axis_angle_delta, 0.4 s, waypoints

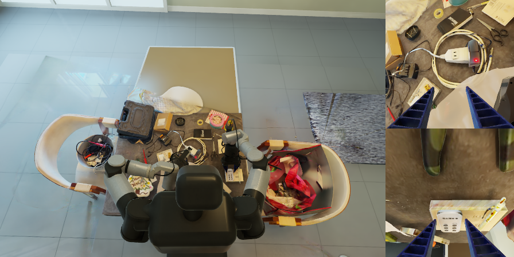R 319 -251 32, -42 0 -91, 1 -100 -1, 47. L 374 57 163, 65 -21 -73, -56 -78 -27, 54. Camera -90 -9 1401, 47 0 -88, -2 -100 -1

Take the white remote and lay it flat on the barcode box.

right position: 0.5 -0.2 3.5; rotation: -0.52 -0.64 -0.57 0.3; gripper: 4.7
left position: 0.0 0.0 0.0; rotation: 0.07 0.15 0.99 0.1; gripper: 5.4
